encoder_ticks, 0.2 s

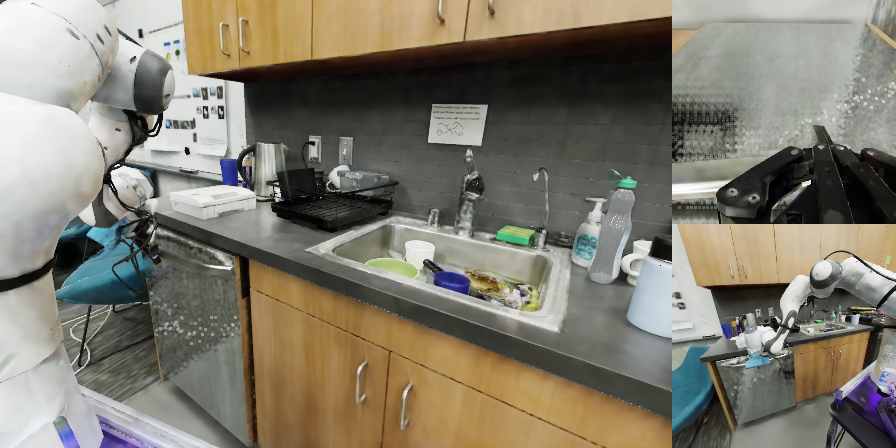R joints 23 54 21 -91 -64 143 102, 443 -567 -115, -8 -36 -93, 96 -28 2, 0. Camera -411 143 306, 32 -90 -28, -94 -34 3
2308,2663,2288,1012,1325,3678,3214,0

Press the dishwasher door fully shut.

2294,2673,2299,1030,1356,3655,3165,0
